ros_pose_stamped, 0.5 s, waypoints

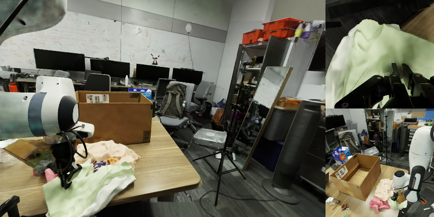R 317 76 65, -2 0 -100, 25 97 -1, 9. Camera 3 -260 450, 96 12 -27, 15 -99 9
pose: {position: {x: 0.3173, y: 0.0758, z: 0.0647}, orientation: {x: -0.128, y: -0.992, z: 0.002, w: 0.012}}
gripper: {position: 0.0091}

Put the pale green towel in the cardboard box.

pose: {position: {x: 0.3804, y: 0.0582, z: 0.2977}, orientation: {x: -0.152, y: -0.988, z: 0.001, w: -0.001}}
gripper: {position: 0.0000}
